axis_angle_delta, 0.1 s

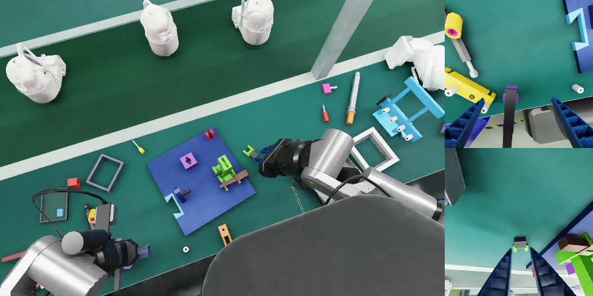R 367 -169 37, 43 24 -87, -50 87 0, 26. L 226 249 85, 11 -7 -99, -16 -99 5, 101. Camera 144 23 878, 31 -11 -94, -33 -95 0

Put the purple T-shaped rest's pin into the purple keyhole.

right position: 0.0 0.0 0.0; gripper: 2.6
left position: -1.6 1.3 0.6; rotation: 0.44 0.64 -0.63 8.0
